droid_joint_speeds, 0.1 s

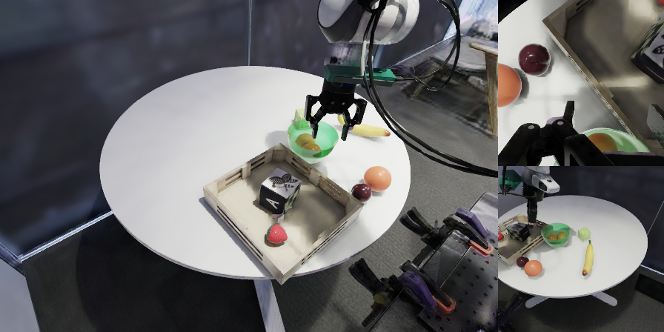R joints 0 23 -6 -117 19 123 21, 524 -6 161, -24 26 -93, 63 77 6, 72. Camera 225 498 612, 54 -44 -71, -62 -78 1

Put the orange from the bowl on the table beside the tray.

[-0.13, 0.49, -0.08, 0.60, 0.10, -0.08, 0.35, 0.18]
